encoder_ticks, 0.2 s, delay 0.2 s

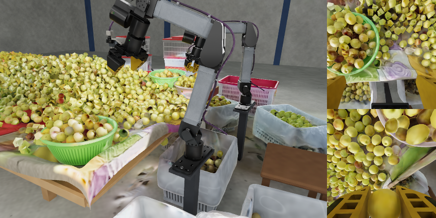R joints 27 90 90 -74 0 73, 298 -199 574, 25 12 -96, -69 -67 -26, 30. L joints 14 77 98 -84 6 12, 271 396 670, 47 0 -88, 0 -100 0, 93. Camera -302 1019 823, 51 -79 -34, -84 -54 0
2352,3076,3074,1211,2048,2881,30,2203,2921,3158,1096,2120,2183,93

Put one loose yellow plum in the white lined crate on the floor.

2069,2939,2981,1125,2046,2754,26,2203,2921,3158,1096,2120,2183,93
